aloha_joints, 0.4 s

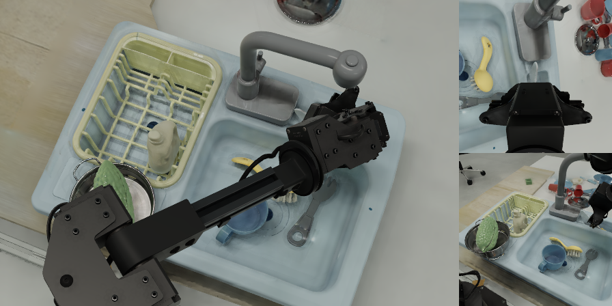R joints -37 8 15 29 58 -135, 316 -153 125, 40 21 -89, 92 -14 37, 31. Camera 5 -148 844, 31 12 -94, 35 -94 0
[-0.637, 0.139, 0.268, 0.513, 1.016, -2.361, 0.59]

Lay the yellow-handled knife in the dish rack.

[-0.567, 0.147, 0.346, 0.529, 0.907, -2.356, 0.00]
